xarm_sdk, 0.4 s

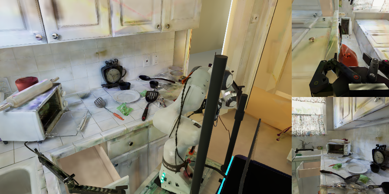R 145 -450 39, 73 69 1, -1 0 100, 82. Camera -324 661 721, 54 -70 -47, -79 -61 0
arm.set_servo_cartesian([145.3, -449.9, 39.5, 89.5, 0.2, 133.4])
arm.set_gripper_position(804)

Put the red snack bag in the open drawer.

arm.set_servo_cartesian([147.5, -452.0, 36.4, 90.0, 0.0, 133.1])
